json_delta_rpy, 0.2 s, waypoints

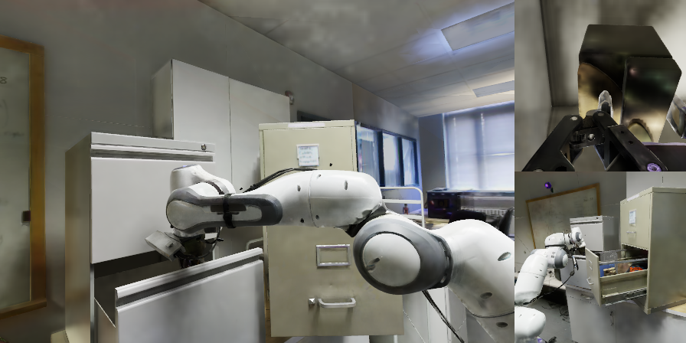R 731 219 245, 18 -14 -97, 98 14 16, 49. Camera 46 514 542, 79 -62 4, -61 -79 -4

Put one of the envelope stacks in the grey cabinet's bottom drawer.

{"arm": {"position": {"x": -5.7, "y": -7.5, "z": -36.5}, "rotation": {"roll": -2.8, "pitch": 4.7, "yaw": -0.6}, "grip": 0.13}}
